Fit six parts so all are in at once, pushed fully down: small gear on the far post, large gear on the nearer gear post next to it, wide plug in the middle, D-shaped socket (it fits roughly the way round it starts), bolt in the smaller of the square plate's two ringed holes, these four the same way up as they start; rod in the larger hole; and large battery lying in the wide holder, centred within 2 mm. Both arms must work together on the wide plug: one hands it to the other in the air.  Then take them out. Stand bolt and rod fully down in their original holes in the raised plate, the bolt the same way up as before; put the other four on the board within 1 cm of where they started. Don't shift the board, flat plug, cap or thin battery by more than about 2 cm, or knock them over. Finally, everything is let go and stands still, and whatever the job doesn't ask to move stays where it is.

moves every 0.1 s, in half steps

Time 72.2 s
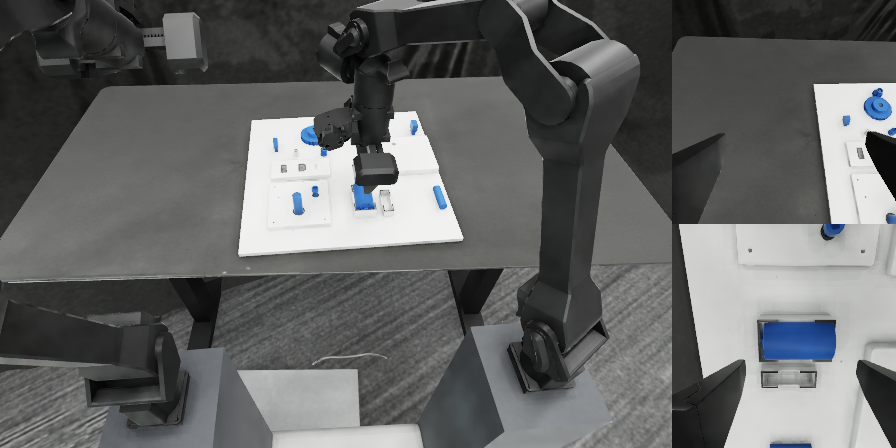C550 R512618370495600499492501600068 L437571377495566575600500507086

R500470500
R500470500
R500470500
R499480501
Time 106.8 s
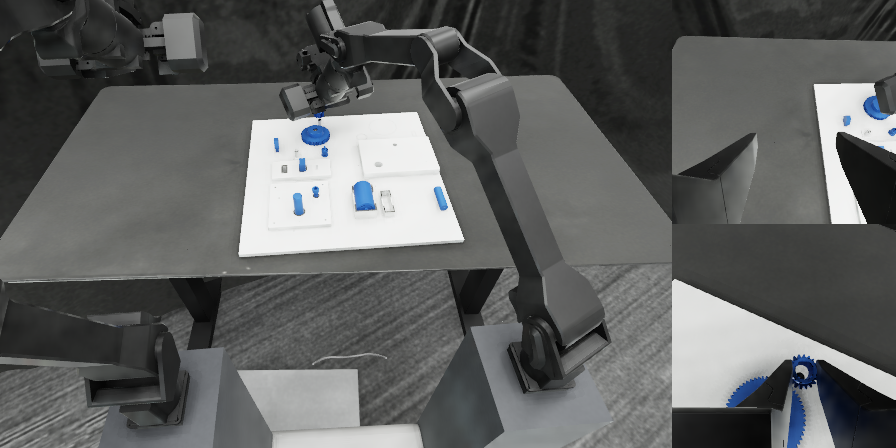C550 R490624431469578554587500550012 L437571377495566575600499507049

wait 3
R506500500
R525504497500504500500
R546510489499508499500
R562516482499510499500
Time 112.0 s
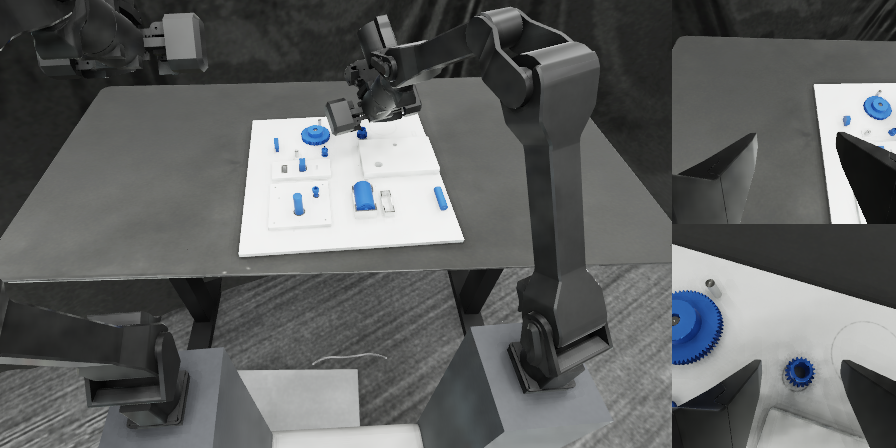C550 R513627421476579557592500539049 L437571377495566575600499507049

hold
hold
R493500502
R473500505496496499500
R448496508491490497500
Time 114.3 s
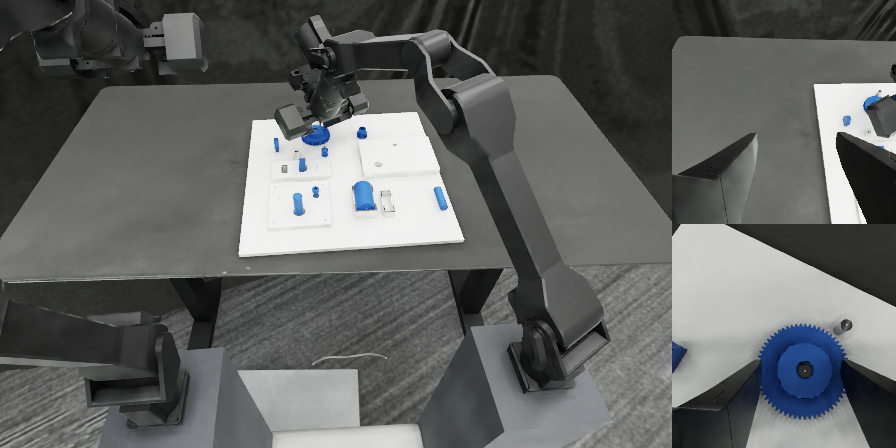C550 R488631421472586543584501554049 L437571377495566575600499507049

R501506501
R500504500500502500475
R500504497499502499475
R501502499499500499489
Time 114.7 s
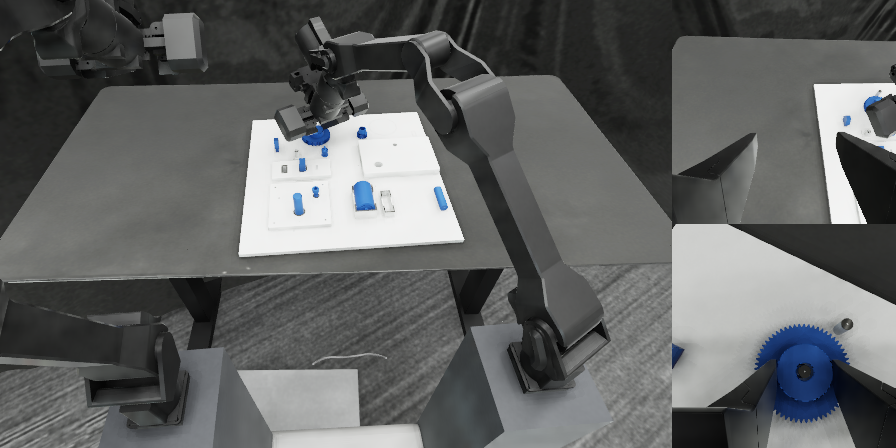C550 R488632421472586543584501554030 L437571377495566575600499507049

R500500500500500500495
R500500500499500501494
R501500501500500500494
R500500500500500500504
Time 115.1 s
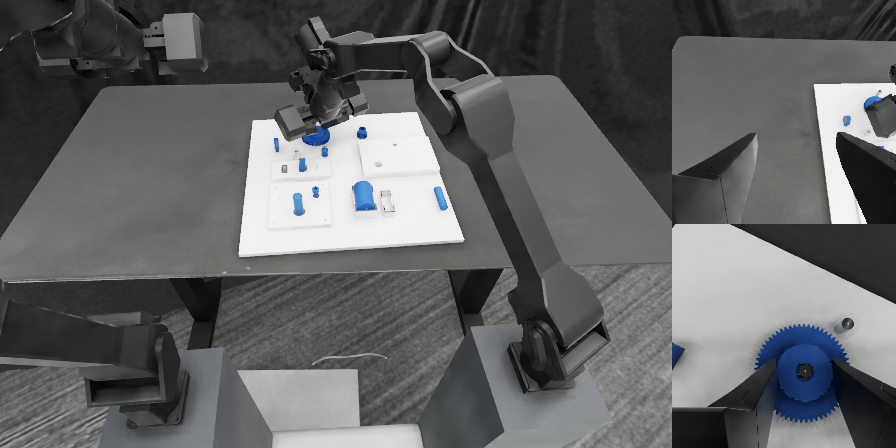C550 R488632421472586543584501554030 L437571377495566575600499507049

R500498500
R500490500
R500480500
R500476500
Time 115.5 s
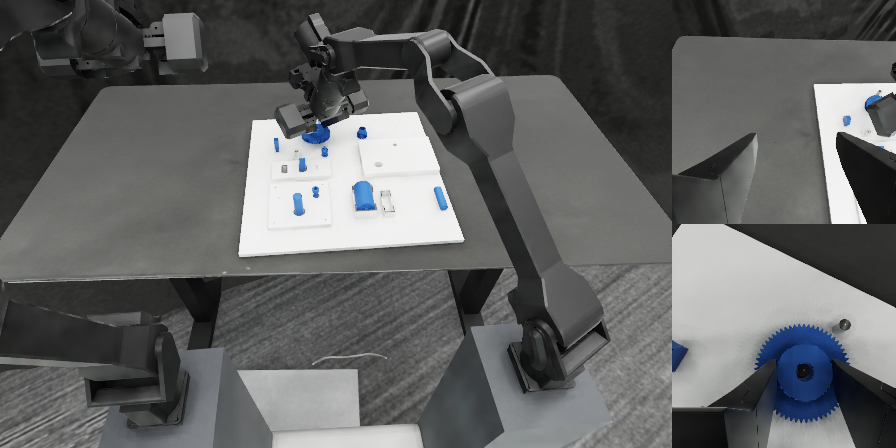C550 R488630421473586542584501554030 L437571377495566575600499507049

R500472500
R500474500
R500474500
R500484500
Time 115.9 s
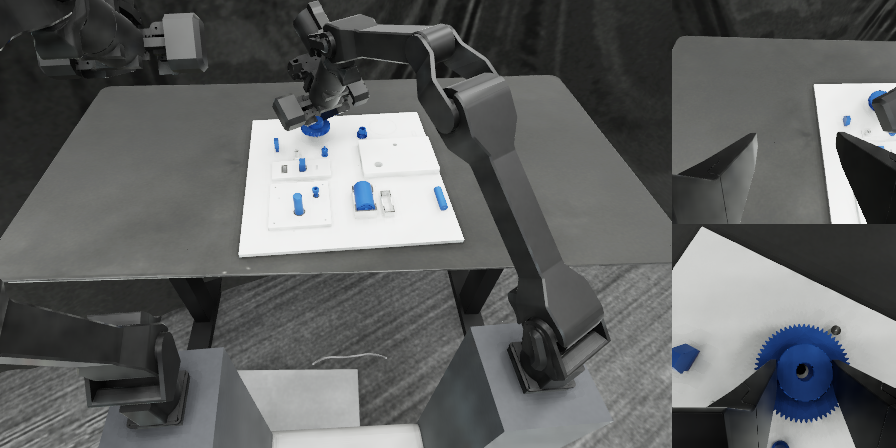C550 R488626421473586542584501554030 L437571377495566575600499507049

R500494500
hold
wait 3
R546498519500510500500
R648498547500532497500
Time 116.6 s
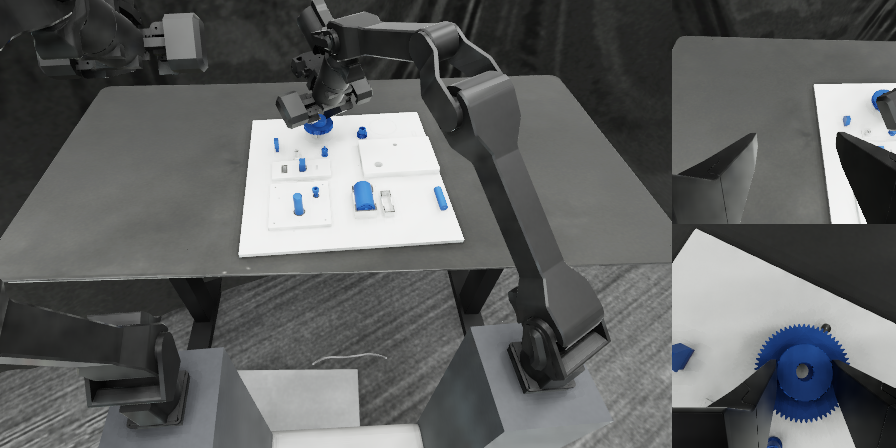C550 R494625423474586543587501550030 L437571377495566575600499507049

R732498561500548494500
R708502543500544494500
R598500513500520497500
R516500501
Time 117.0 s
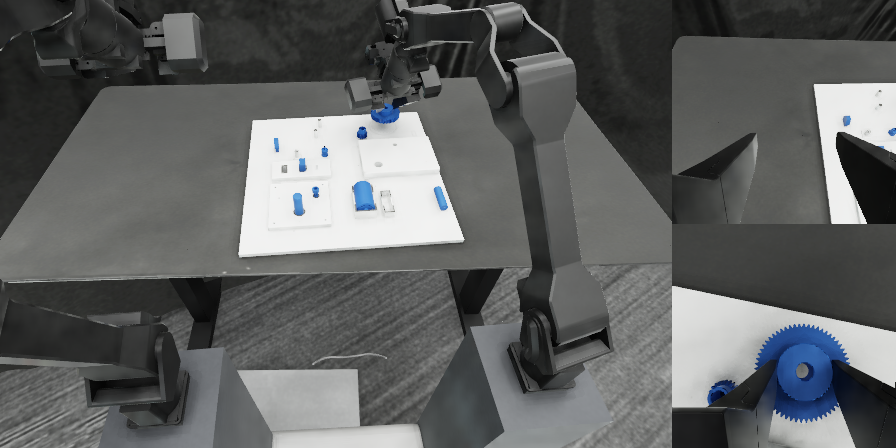C550 R526625430488587548596498528030 L437571377495566575600499507049

R493500499
hold
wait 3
R500508500
R500518500
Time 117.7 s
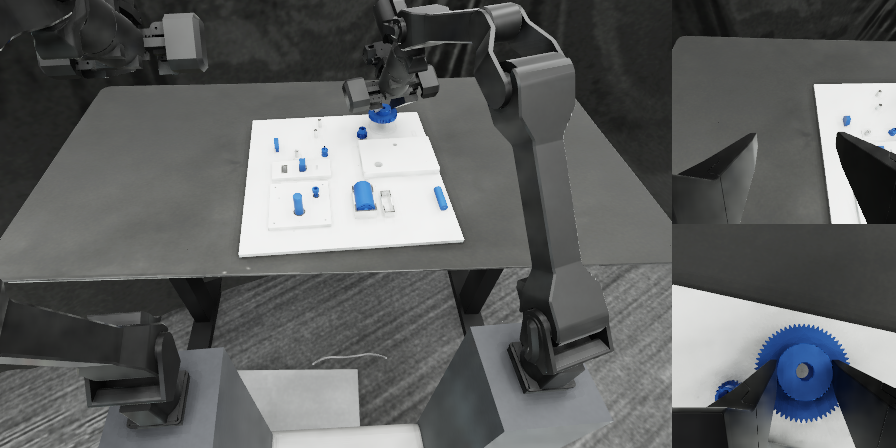C550 R525625430487587548596498529030 L437571377495566575600499507049

R501526499
R501524499
R501516499
R500514500
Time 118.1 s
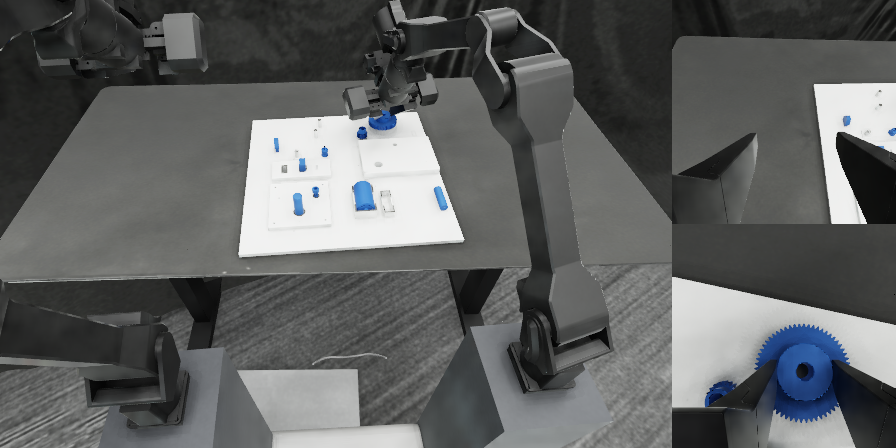C550 R525629430487587548596498529030 L437571377495566575600499507049

R500514500
R501516499
R500512497
R500508500
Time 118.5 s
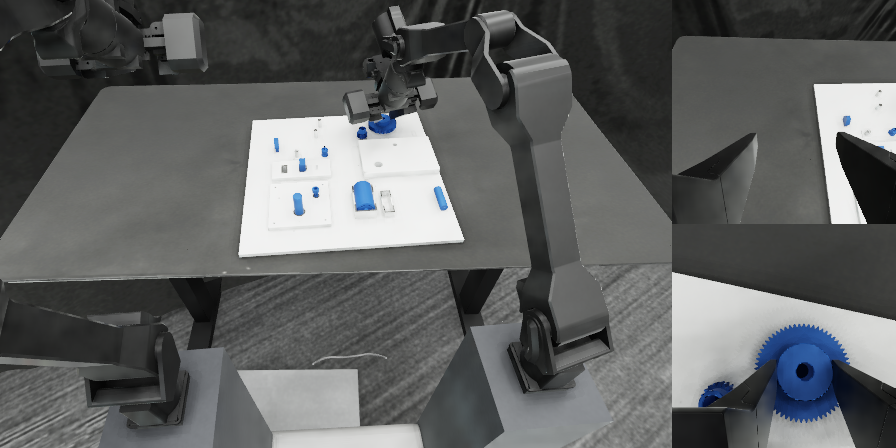C550 R525631430487587548596498529030 L437571377495566575600499507049

R500508500
R500506500
hold
R500502500500500500515
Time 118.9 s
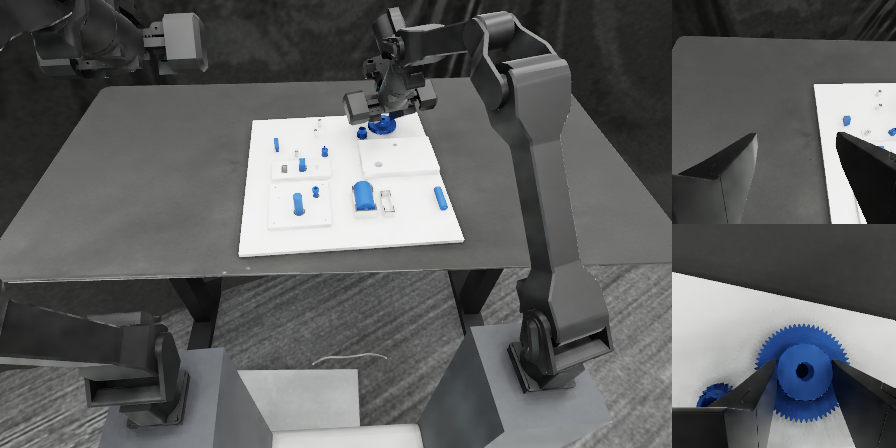C550 R525632430487587548596498529030 L437571377495566575600499507049

R500502500500500500515
R500502497500500500510
hold
hold
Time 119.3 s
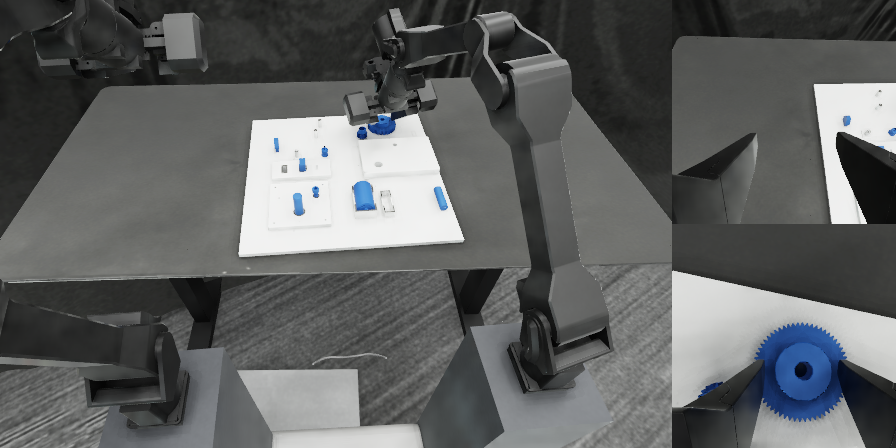C550 R525632430487587548596498529045 L437571377495566575600499507049

hold
hold
R500490500
R501480501
R500470500
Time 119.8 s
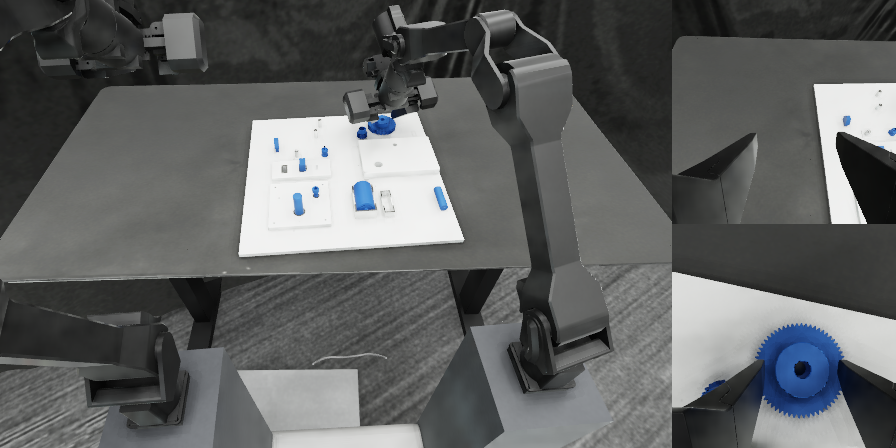C550 R525630429487587548596498529045 L437571377495566575600499507049

R500470500
R500482500
R499492501
hold
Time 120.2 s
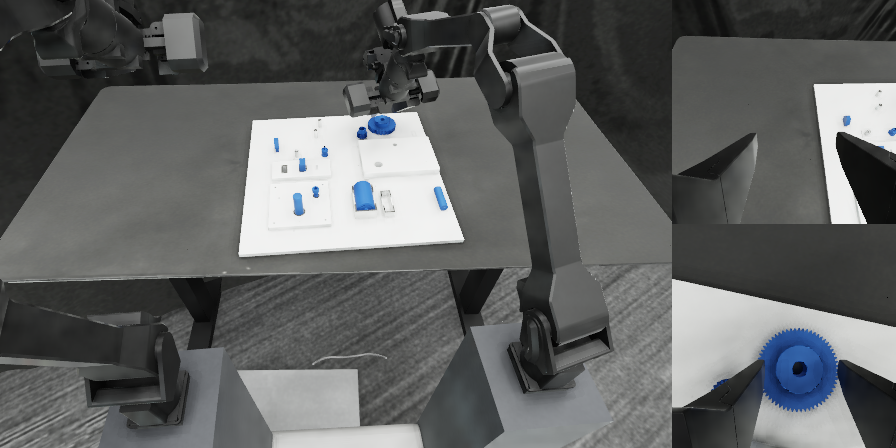C550 R525627430487587548596498529045 L437571377495566575600499507049

hold
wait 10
R490502493499502501500
R456502477494504503500
R417502451487508505500
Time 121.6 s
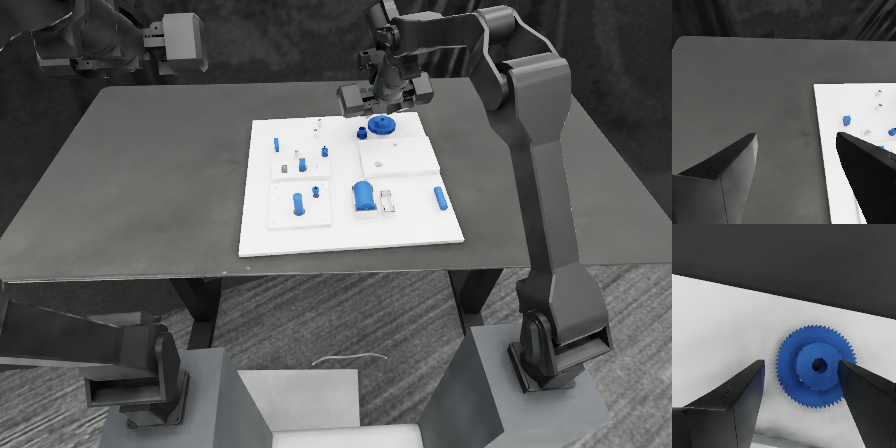C550 R519627427487588546596500527045 L437571377495566575600499507049

R385500426485514505500
R372500408483516503500
R373500396484518502500
R383496391487518499500
